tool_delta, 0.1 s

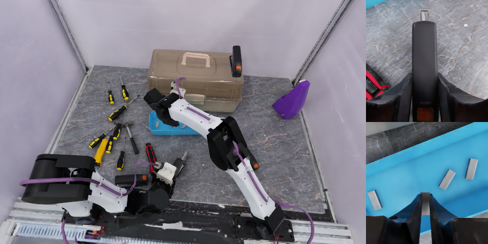R -25 798 535, 23 79 57, 94 -3 -33, 11. L -31 806 288, 47 32 83, 87 1 -49, 29. Camera 854, 1 83 55, 100 -1 0

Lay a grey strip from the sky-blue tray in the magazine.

R498522439499497505489 L500500500500500500471
